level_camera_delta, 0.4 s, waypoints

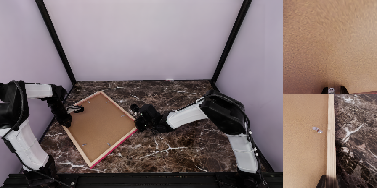R -34 646 491, -55 62 56, 71 -1 70, 14. L -432 646 469, 2 100 -5, 69 -5 -72, 15. Camera 671, -1 66 75, 100 1 0

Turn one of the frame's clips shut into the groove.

R500500500500500500486 L496452513521496505501
